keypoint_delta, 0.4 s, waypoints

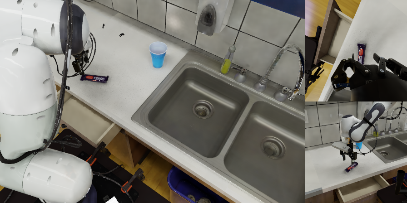R -326 825 757, -2 100 0, 11 0 99, 75. Camera 1098, 0 83 56, 100 0 0

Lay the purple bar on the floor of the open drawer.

R499574499502501506505500496
